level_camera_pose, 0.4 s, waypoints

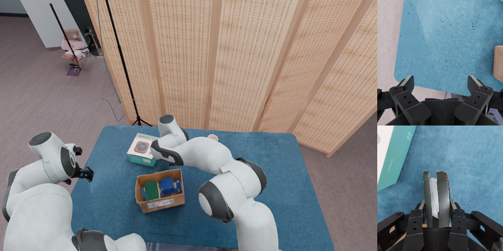R -90 989 617, 1 100 2, 99 -1 17, 34. L -487 852 389, 0 100 0, 99 0 15, 85. Camera 1129, 1 76 65, 100 -1 0
R478747404501600502599499517034 L378713347500600500599500515085

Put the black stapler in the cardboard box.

R478720389500600500596500473000
